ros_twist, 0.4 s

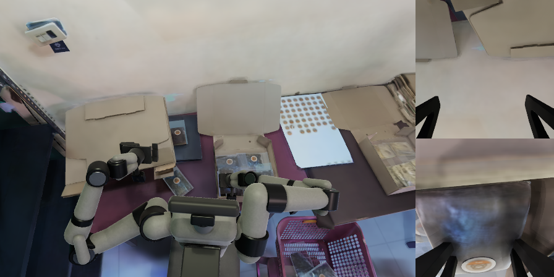R 293 -81 68, 31 25 -92, -14 97 22, 50. L 281 252 415, 79 -3 -61, 0 100 -4, 89. Camera -181 -17 1263, 51 3 -86, 7 -100 1

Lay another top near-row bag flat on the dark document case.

right_twist: {linear: {x: 0.007, y: -0.002, z: 0.049}, angular: {x: -0.02, y: 0.13, z: 0.01}}
right_gripper: {position: 0.047}
left_twist: {linear: {x: 0.000, y: 0.000, z: 0.000}, angular: {x: 0.00, y: 0.00, z: 0.00}}
left_gripper: {position: 0.090}
